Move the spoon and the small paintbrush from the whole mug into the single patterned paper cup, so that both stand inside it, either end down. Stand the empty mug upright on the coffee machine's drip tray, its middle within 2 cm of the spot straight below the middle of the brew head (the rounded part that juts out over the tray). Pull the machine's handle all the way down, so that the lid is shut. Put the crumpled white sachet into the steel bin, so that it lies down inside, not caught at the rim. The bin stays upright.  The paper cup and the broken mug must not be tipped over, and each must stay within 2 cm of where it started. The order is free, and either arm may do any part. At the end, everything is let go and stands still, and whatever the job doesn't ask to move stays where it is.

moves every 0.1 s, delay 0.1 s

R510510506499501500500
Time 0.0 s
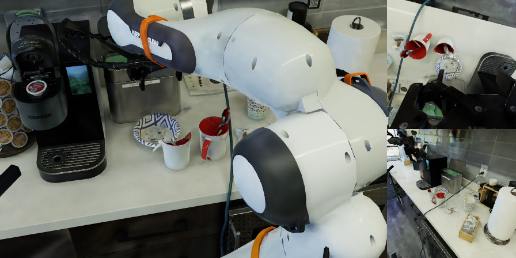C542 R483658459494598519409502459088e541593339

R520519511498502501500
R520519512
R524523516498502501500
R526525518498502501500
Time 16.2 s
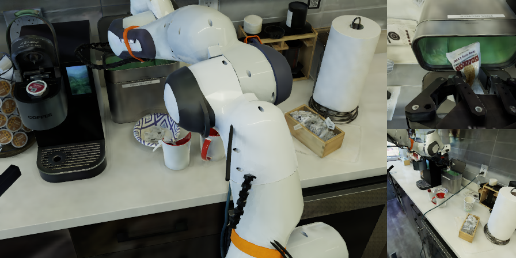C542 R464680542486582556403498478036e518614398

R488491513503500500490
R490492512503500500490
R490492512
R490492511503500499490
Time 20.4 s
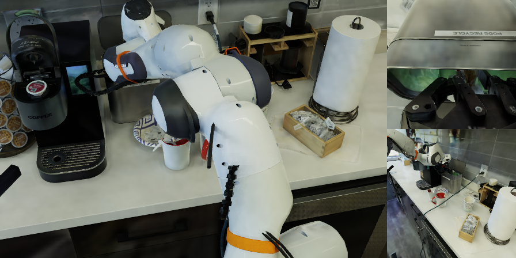C542 R459702547489583555403502477036e512625406

R497500501
R497500501
hold
hold
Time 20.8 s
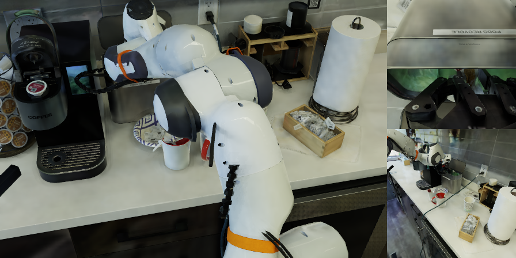C542 R458701547487583555403500477036e512625406

hold
hold
hold
R501500500499501500532
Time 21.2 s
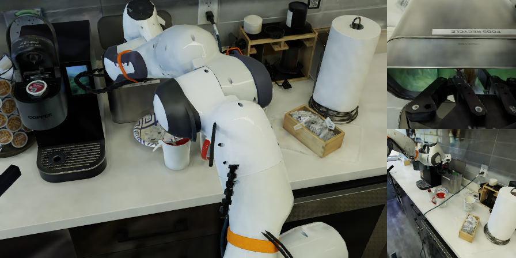C542 R458702547486583555403500476036e512625406

R501500500499501500532
R501500500499501500532
R501500499499500499525
R501501499499500499516
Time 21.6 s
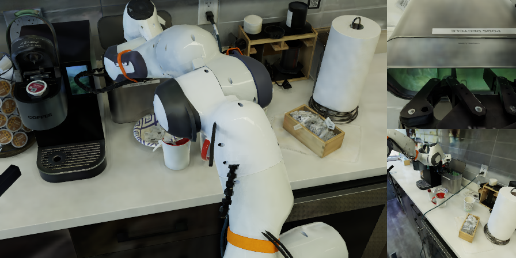C542 R458701547486583555403499477056e512625406

R501501499499500499506
hold
hold
hold
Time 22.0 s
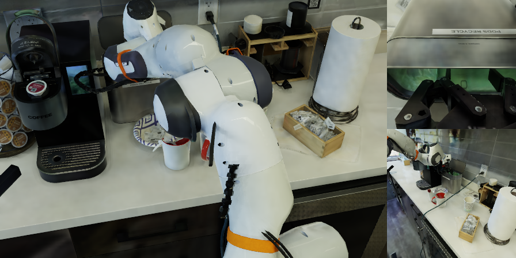C542 R458702547487583554403500477067e512625406

hold
hold
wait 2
R500486500503500500500
R500473500505500501500
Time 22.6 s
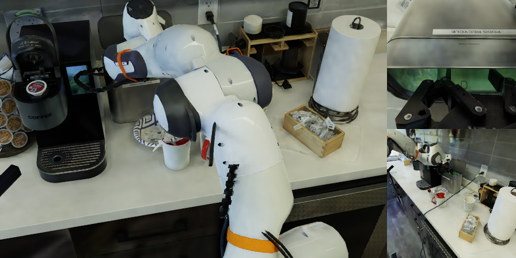C542 R458701547487583554403500477067e512625406

R500458500506500501500
R501447498507500501500
R507446492505502501500
R512451486502504500500
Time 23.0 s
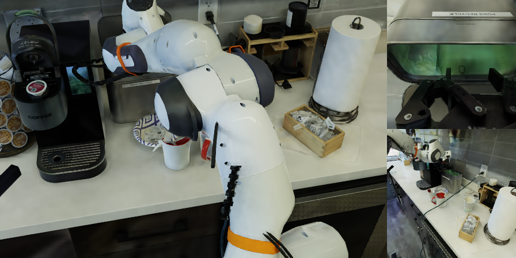C542 R457691549485580558403499476067e513623405

R524469475497509500500
R533486466494514500500
R537498461493516500500
R541504456492517501500
